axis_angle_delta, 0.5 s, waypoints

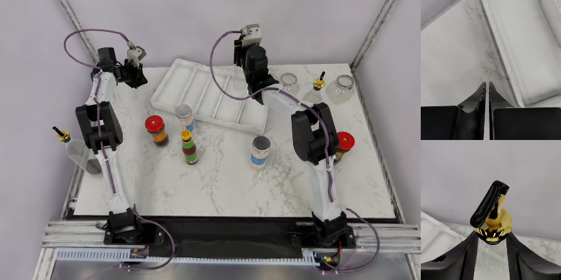R 629 -60 236, 98 17 0, 17 -98 0, 28. L 607 338 91, 63 -52 -58, -63 -78 1, 0. Camera -174 0 949, 49 6 -87, 2 -100 -5

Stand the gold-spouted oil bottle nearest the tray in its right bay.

right position: 0.0 0.0 -0.7; rotation: -0.60 0.80 0.10 1.1; gripper: 5.5
left position: 0.3 -0.5 -1.8; rotation: 0.51 -0.73 -0.46 0.1
